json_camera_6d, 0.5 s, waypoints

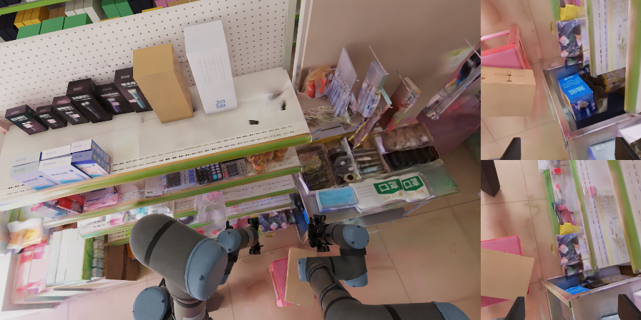R 310 311 1170, -22 21 95, -5 -98 20, 88. L 89 326 1185, 43 17 89, -4 -98 21, 88. Camera 868, -9 -44 -89
{"right": {"position": [0.310, 0.311, 1.170], "rotation": [-0.975, -0.001, -0.222, -0.046, -0.978, 0.204], "gripper": 0.088}, "left": {"position": [0.089, 0.326, 1.185], "rotation": [-0.901, 0.125, 0.414, -0.039, -0.977, 0.211], "gripper": 0.088}}

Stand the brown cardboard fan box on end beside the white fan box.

{"right": {"position": [0.385, 0.462, 1.293], "rotation": [-0.973, -0.173, -0.151, 0.089, -0.892, 0.444], "gripper": 0.088}, "left": {"position": [0.165, 0.454, 1.319], "rotation": [-0.895, 0.122, 0.429, 0.093, -0.890, 0.446], "gripper": 0.088}}
